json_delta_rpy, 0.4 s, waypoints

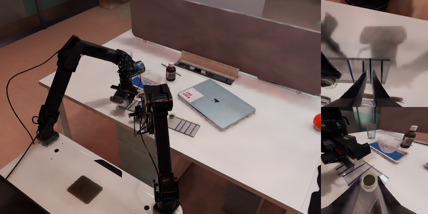R 385 74 29, 63 73 -28, 76 -65 0, 35. L 370 155 23, 1 -2 -100, -13 99 -2, 13. Camera -508 -617 940, 65 43 -63, 56 -83 0

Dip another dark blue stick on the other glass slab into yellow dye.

{"right": {"position": {"x": 0.0, "y": 0.0, "z": -0.2}, "rotation": {"roll": -0.1, "pitch": 0.0, "yaw": 0.2}, "grip": 0.31}, "left": {"position": {"x": -1.6, "y": 13.4, "z": 22.0}, "rotation": {"roll": 1.1, "pitch": 0.0, "yaw": 1.7}, "grip": 0.16}}
